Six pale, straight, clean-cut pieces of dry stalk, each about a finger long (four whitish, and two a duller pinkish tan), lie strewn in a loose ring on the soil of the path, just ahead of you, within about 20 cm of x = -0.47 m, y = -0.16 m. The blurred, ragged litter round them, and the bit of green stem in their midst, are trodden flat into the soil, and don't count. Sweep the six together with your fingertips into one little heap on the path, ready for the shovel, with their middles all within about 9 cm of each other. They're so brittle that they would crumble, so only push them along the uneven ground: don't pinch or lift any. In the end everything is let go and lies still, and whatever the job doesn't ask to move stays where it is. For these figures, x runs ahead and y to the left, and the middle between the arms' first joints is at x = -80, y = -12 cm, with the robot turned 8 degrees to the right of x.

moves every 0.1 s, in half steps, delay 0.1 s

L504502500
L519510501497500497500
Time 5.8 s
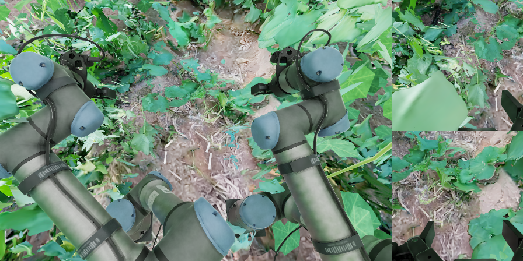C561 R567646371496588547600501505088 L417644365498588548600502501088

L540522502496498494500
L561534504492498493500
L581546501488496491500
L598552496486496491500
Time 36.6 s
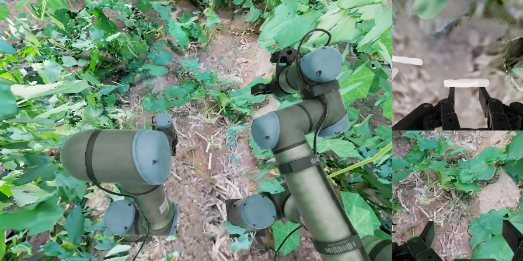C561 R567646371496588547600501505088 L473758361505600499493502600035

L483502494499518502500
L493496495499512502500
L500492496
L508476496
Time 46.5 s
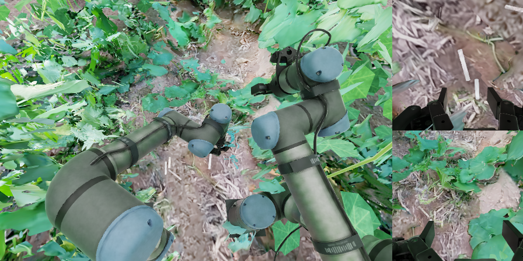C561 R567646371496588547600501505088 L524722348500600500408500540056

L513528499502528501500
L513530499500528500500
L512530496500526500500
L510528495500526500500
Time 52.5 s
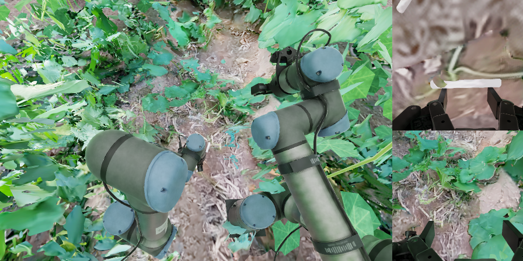C561 R567646371496588547600501505088 L508760345507599508488493599056

L486500497
L488500498
L488498498
L488498498
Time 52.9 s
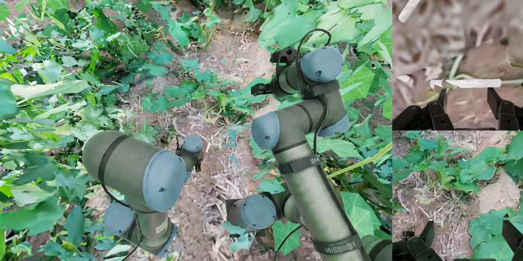C561 R567646371496588547600501505088 L505760344507599508488493599056

L490500498501500498500
L491502496
L490500498
L491500496
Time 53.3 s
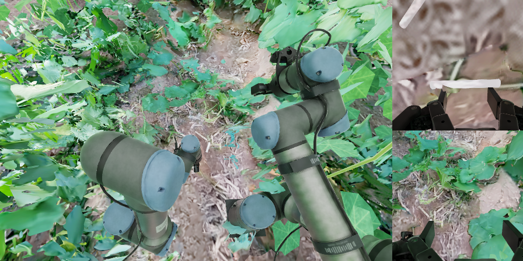C561 R567646371496588547600501505088 L504760344508599509488492599057

L491500496
L493500497
L494500500
L496500500
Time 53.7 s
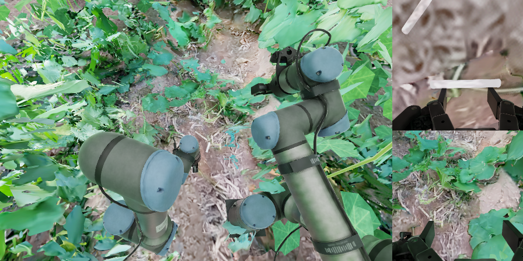C561 R567646371496588547600501505088 L502760344508599509488492599057

L494500498
L494500498
L494500498502500501500
L494500500
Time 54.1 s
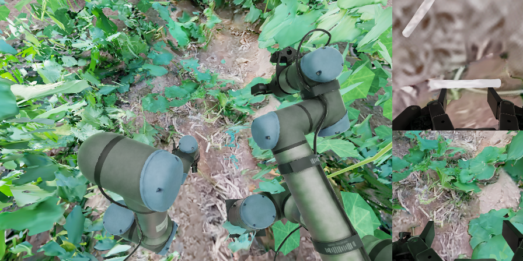C561 R567646371496588547600501505088 L501760344508599509488492599057

L492500499
L494500498
L494500498
L494500498
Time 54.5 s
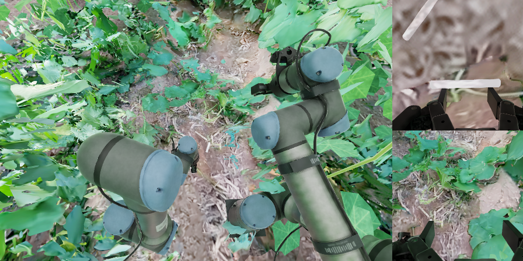C561 R567646371496588547600501505088 L501760343508599509488492599057

L496500499
hold
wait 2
L493500497502510501500
L488500493501520503500
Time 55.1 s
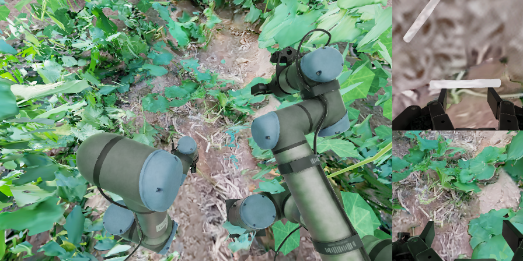C561 R567646371496588547600501505088 L500760343508599510489491599057

L479500492501520503500
L479502494501510503500
L475502497
L477502498
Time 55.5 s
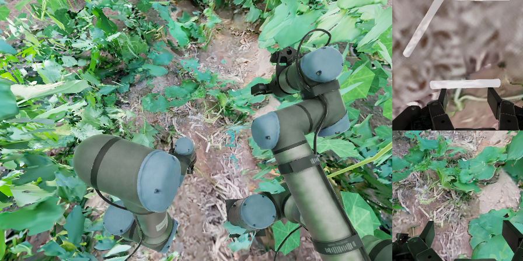C561 R567646371496588547600501505088 L497760342508599510498490599057

L474502496
L476502495502500501500
L476502495502496501500
L478500496502490501500
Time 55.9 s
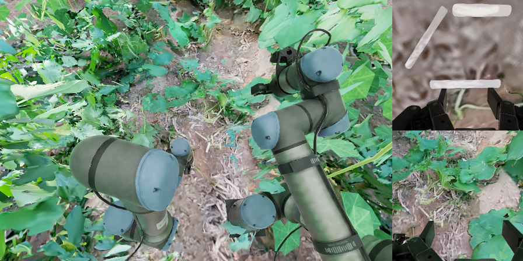C561 R567646371496588547600501505088 L493760342508599511498489599057

L479500499501480498500
L478498500501472496500
L477500500501466496500
L479498499501466496500
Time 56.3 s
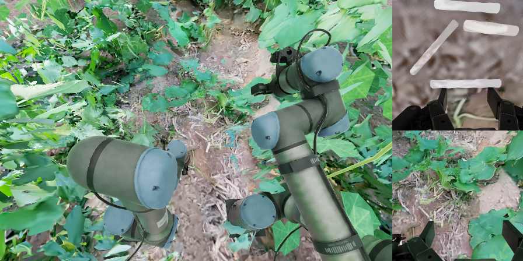C561 R567646371496588547600501505088 L489760341507599513485489598057

L479500499503466497500
L480500497503468497500
L480500497503468497500
L479502492501468498500
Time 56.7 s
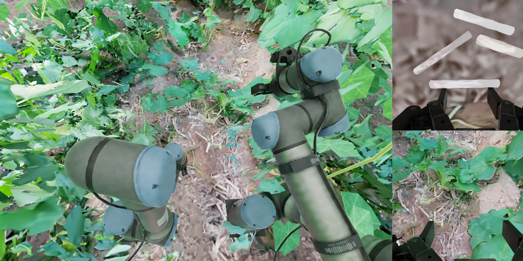C561 R567646371496588547600501505088 L486760341506599516465487593057

L481500493501468496500
L481500493501470496500
L485500494501476496500
L489500496501480498500
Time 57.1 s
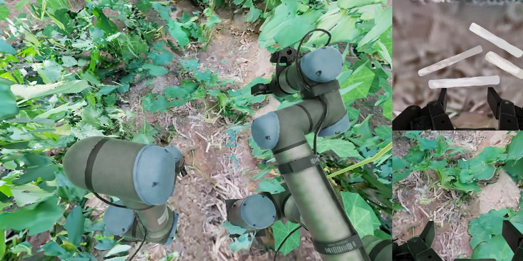C561 R567646371496588547600501505088 L482760340505598518447488584057

L496496499500490500500
L501490503
L508474507
L511460511
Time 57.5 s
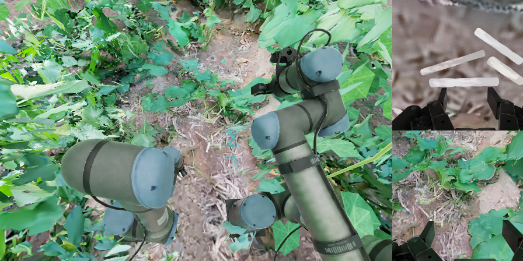C561 R567646371496588547600501505088 L482759339505598518442488580057

L527442531497500503500
L539434551494500504500
L549426568492500505500
L546430564491500507500
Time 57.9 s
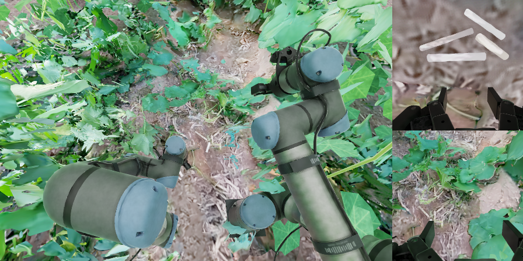C561 R567646371496588547600501505088 L487749346503599515442489581057

L544430564489500507500
L543434561489500507500
L542436559489500507500
L543440557491500507500
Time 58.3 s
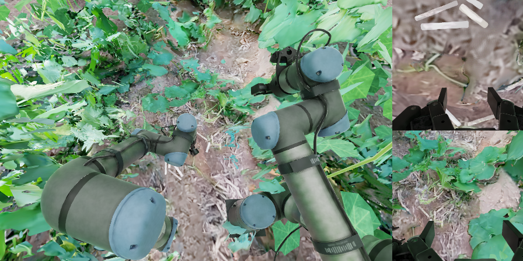C561 R567646371496588547600501505088 L495736357499600509442492581057

L538442553491500507500
L537446550489500507500
L532450546489500507500
L531454544489500507500
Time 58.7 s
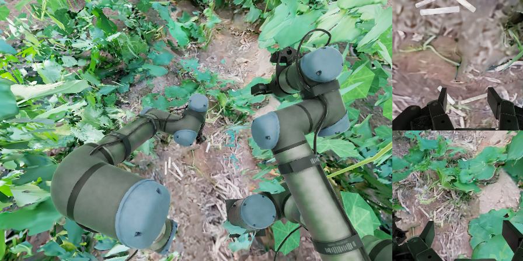C561 R567646371496588547600501505088 L502726367495600502443495582057

L526460538489500507500
L526464533489500507500
L522470527489500507500
L517474523491500507500
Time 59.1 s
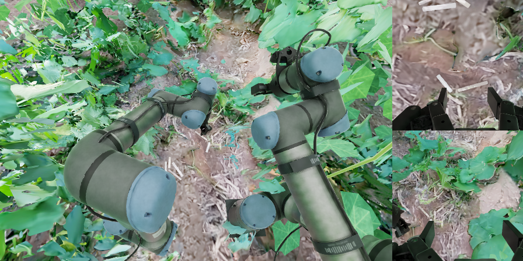C561 R567646371496588547600501505088 L507718374491599495443499582057

L510486514494500504500
L504496506
hold
hold
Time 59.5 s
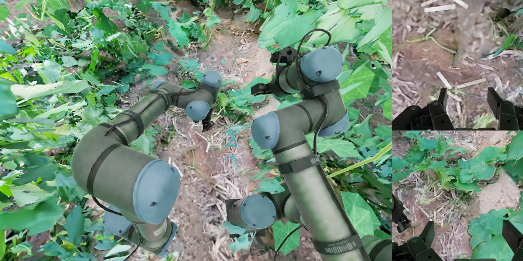C561 R567646371496588547600501505088 L508716376488599492443500582057

L501512503503498497500
L504524508507494494500
L503534510508492490500
L502530511510492491500
L503532510510494491500
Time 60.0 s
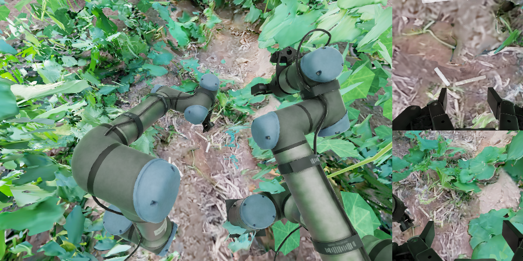C561 R567646371496588547600501505088 L509720377493600496440499580057

L503532510510492491500
L502520507505496493500
L500522506505494493500
L504524508507494492500
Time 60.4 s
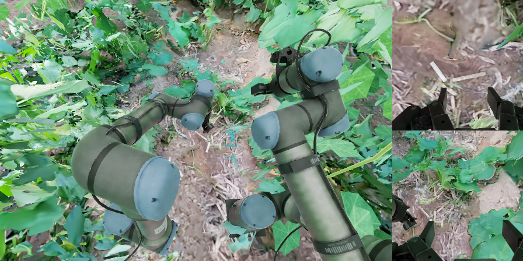C561 R567646371496588547600501505088 L510725379498600501437498578057

L503532510510492491500
L502520507505496493500
L502522507505496493500
L504524508505494491500
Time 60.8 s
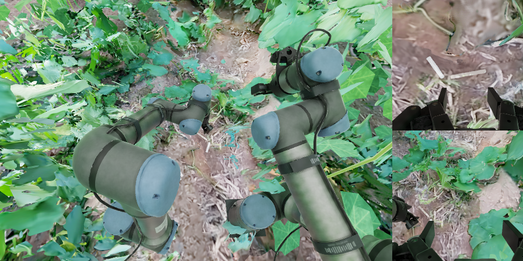C561 R567646371496588547600501505088 L510729380502600505435498576057

L503534510508492490500
L500520506505494493500
L502522507505494493500
L504524508505494493500
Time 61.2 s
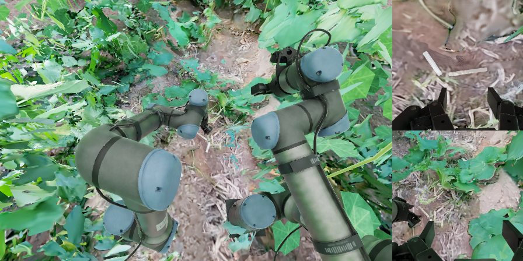C561 R567646371496588547600501505088 L511733382507599509432498573057

L504532512508494490500
L502532511508494490500
L502532511508492490500
L505532510506492489500
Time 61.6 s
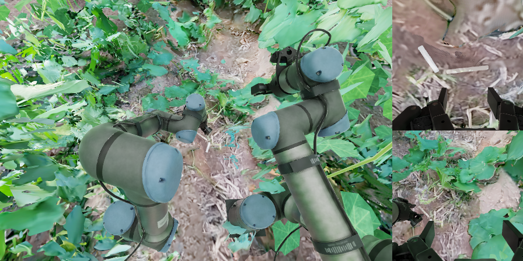C561 R567646371496588547600501505088 L512738384513598515429499570057

L504522508505494493500
L502522507505496493500
L504524508504496495500
L503532510503496493500
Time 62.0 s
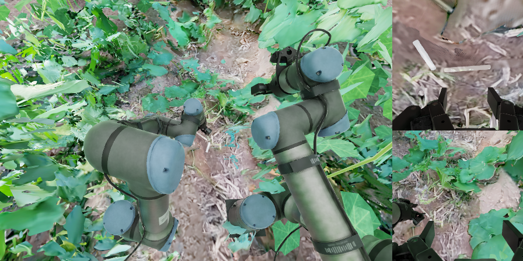C561 R567646371496588547600501505088 L512743386517597519426500568057

L505532510503496493500
L502532511505496493500
L504522508504496495500
L504520508
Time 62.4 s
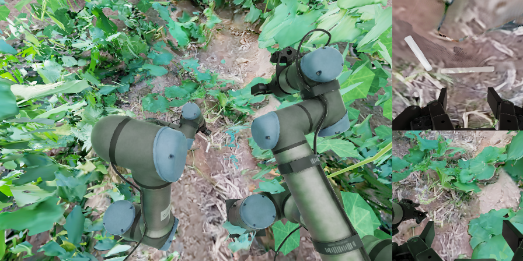C561 R567646371496588547600501505088 L513748388521595522425501566057

L504522508
L504530512
L503520510
L505518510
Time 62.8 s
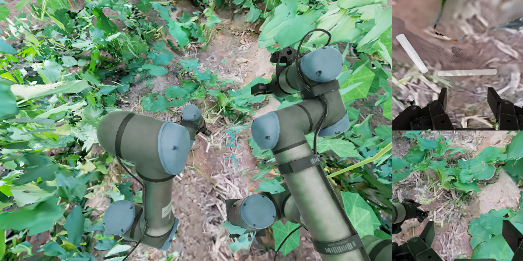C561 R567646371496588547600501505088 L514752389521595522424502565057

L505516508
L507518511
L505514508
L504510506
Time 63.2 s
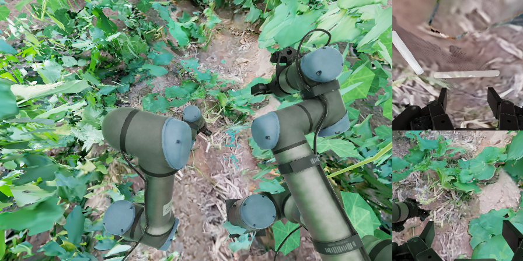C561 R567646371496588547600501505088 L515755391521595522424502565057

L503510503
L502508501
L500508500
L499506497
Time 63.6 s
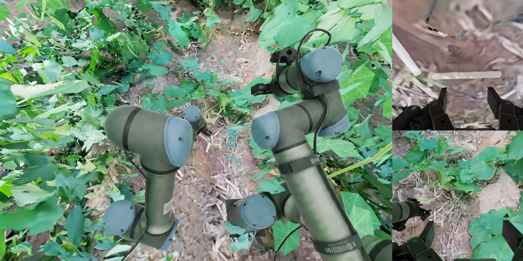C561 R567646371496588547600501505088 L515757391521595522424502565057

L496508494
L494508493
L492506493497500501500
L492504493497500503500
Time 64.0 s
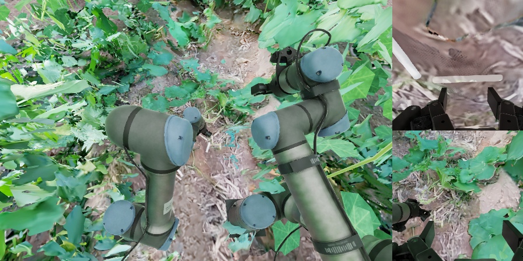C561 R567646371496588547600501505088 L515758390521595522424502565057

L491502490495500502500
L489500489494494504500
L484498485492486504500
L481500482489486507500
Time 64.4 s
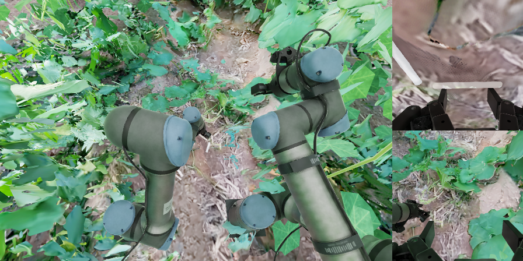C561 R567646371496588547600501505088 L513759388519596519423502564057

L484500481488494508500
L485500484486500510500
L487500484488500510500
L485500484488500508500
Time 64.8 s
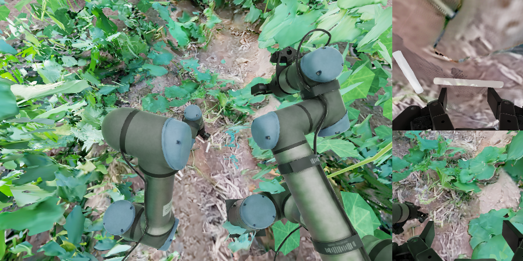C561 R567646371496588547600501505088 L510759385513598512420503560057

L486500482491500507500
L486500482492500504500
L485500484494500504500
L483500483
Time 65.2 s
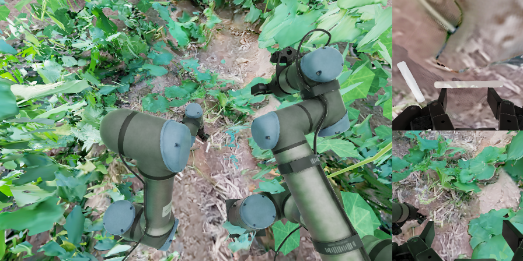C561 R567646371496588547600501505088 L508759382509599506420504560057

L484500481
L484500481
L484500481
L484500481497500501500
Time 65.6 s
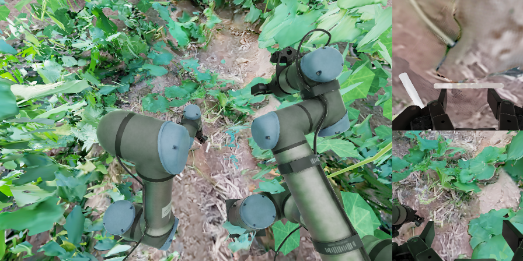C561 R567646371496588547600501505088 L505759379508599506420503560057

L484500481
L484500481
L484500481
L484500481
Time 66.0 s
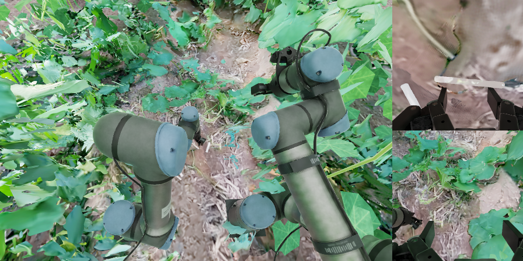C561 R567646371496588547600501505088 L502759376508600505420504560057

L484500481501500503500
L484500481
L484500481
L486498480
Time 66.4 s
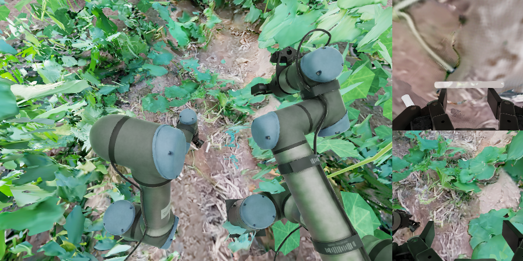C561 R567646371496588547600501505088 L500759372507600505420503560057

L486498482
L490498488
L490500492502500501500
L491500490
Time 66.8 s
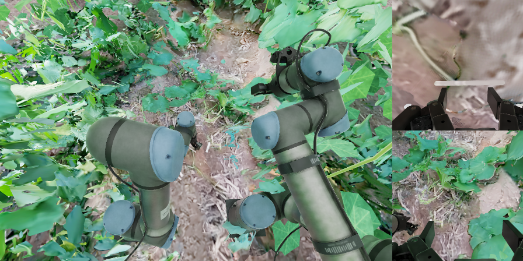C561 R567646371496588547600501505088 L498759369507600505420503560057

L489500489
L490498488501500503500
L491498490
L491498490
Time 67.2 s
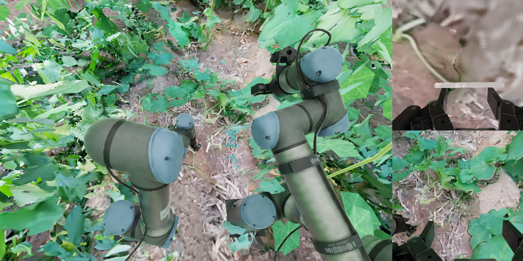C561 R567646371496588547600501505088 L496759368506600506420501560057

L494500493
L494500493
L494498493502500501500
L494498493
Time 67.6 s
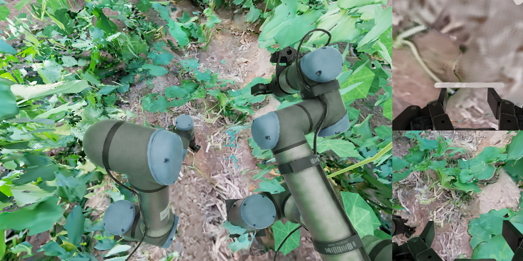C561 R567646371496588547600501505088 L495759366506600506420501560057

L493498495
L495500496
L495498496
L497498497
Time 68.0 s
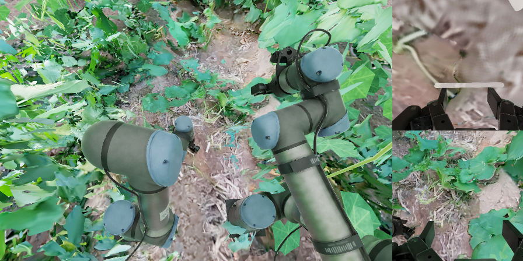C561 R567646371496588547600501505088 L494759365505600507420500560057

L495498496
L495500496
L495500496502498501500
L497498497
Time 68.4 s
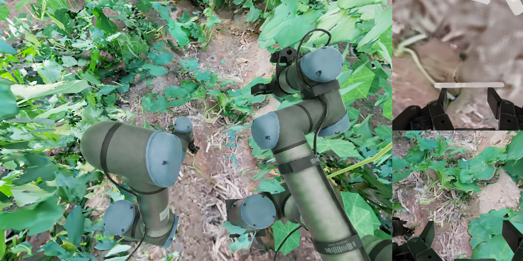C561 R567646371496588547600501505088 L494759364505600507420500560057

L495498496
L498498495
L496500494
L495498496
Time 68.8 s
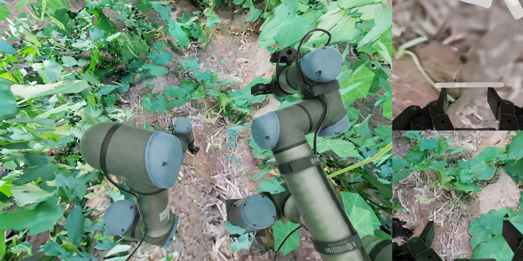C561 R567646371496588547600501505088 L493759363505600507420500559057

L496498499
hold
hold
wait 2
L496500494502500501500
